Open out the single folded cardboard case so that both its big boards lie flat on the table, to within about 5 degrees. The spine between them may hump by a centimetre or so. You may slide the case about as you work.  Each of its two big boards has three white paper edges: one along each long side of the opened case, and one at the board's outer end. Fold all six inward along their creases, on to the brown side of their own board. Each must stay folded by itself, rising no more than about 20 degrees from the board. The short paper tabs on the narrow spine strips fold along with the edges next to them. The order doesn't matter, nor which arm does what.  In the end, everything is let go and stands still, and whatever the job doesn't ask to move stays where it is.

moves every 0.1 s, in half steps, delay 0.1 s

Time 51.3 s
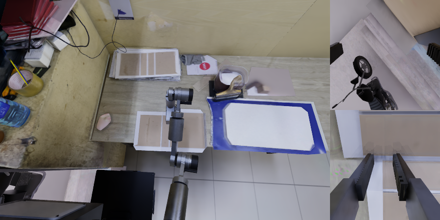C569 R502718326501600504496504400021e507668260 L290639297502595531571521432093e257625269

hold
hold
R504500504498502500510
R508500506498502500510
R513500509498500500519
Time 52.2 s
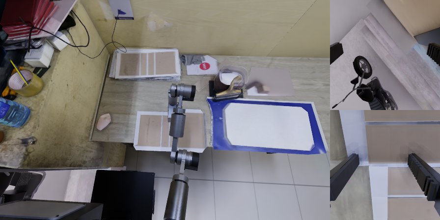C569 R505719327500600500495500400054e508665263 L290639297502595531571521432093e257625269

R513498509498502500510
R506504506
R502512502498500500500
R500512500
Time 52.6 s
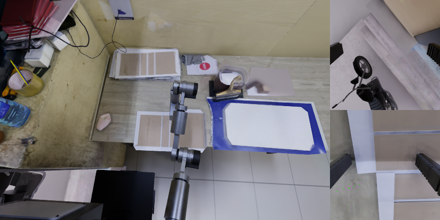C569 R507719329500600498493498400071e508662265 L290639297502595531571521432093e257625269

R500510498e486502499
R500508498e486504499
R498508496
R500504496500500500493
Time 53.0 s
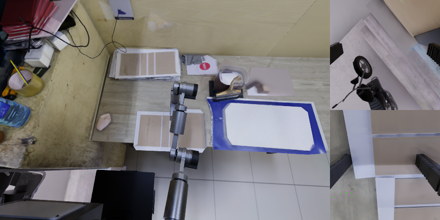C569 R508721329500600497493497400071e507662265 L290639297502595531571521432093e257625269

R500502496500500500493
R500502498502500500494
R500502496502500500495
R500500496506500500494
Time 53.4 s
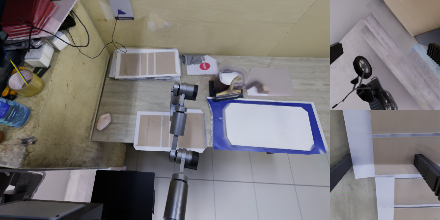C569 R508721329500600499493499400067e507664264 L290639297502595531571521432093e257625269

R500500496508500500504
R500498496512500499490
R500498496514500499494
R500500494514500499494
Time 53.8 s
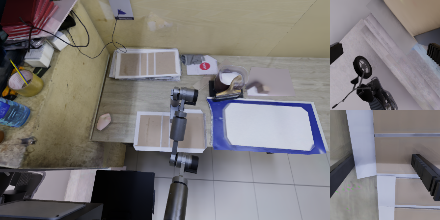C569 R507720329501600507494507400061e507669259 L290639297502595531571521432093e257625269

R500498494516500499500
R502500492514500499493
R502502492512500499494e490526473
R500500492512502499492e488528469
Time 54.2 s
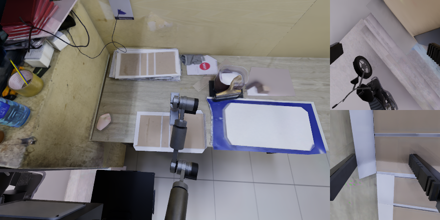C569 R507719328501598519494519402055e507675253 L290639297502595531571521432093e257625269

R499500490514502499494
R499502490516500499490
R501502488516500499492
R501504486506500500486
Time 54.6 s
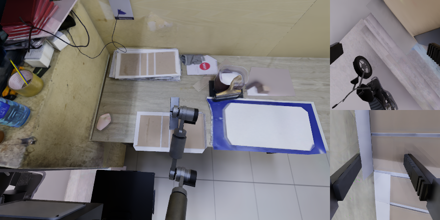C569 R507718327502595530494530405044e506681246 L290639297502595531571521432093e257625269

R501506488498500500489
R500504492498500500495
R500506492488502501491
R500508492476502501492
